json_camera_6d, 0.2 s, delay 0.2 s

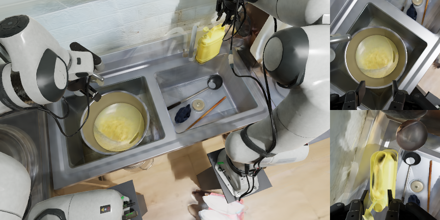R 277 -437 939, -13 24 96, 61 78 -12, 36. L -266 -55 697, 9 31 95, 81 54 -25, 49. Camera 1196, 0 -40 -92
{"right": {"position": [0.277, -0.437, 0.939], "rotation": [0.778, -0.575, 0.252, 0.614, 0.781, -0.115], "gripper": 0.036}, "left": {"position": [-0.266, -0.055, 0.697], "rotation": [0.586, -0.786, 0.200, 0.806, 0.538, -0.247], "gripper": 0.049}}

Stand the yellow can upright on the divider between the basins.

{"right": {"position": [0.277, -0.437, 0.943], "rotation": [0.779, -0.575, 0.252, 0.614, 0.780, -0.119], "gripper": 0.036}, "left": {"position": [-0.266, -0.055, 0.697], "rotation": [0.586, -0.785, 0.199, 0.806, 0.539, -0.246], "gripper": 0.050}}
